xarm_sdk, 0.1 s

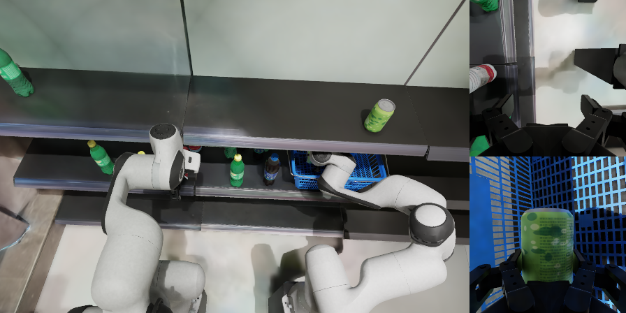R 629 -351 72, 49 -23 -84, -86 6 -51, 59. L 324 251 303, -1 0 -100, -100 -1 1, 85. Camera -137 47 1250, 54 1 -84, 5 -100 2
right.set_servo_cartesian([628.5, -350.7, 71.6, -148.7, -9.8, -99.9])
right.set_gripper_position(588)
left.set_servo_cartesian([323.8, 251.0, 302.9, 179.2, 0.2, -89.6])
left.set_gripper_position(850)

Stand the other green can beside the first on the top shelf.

right.set_servo_cartesian([630.3, -353.8, 83.7, -144.8, -9.7, -101.1])
right.set_gripper_position(188)
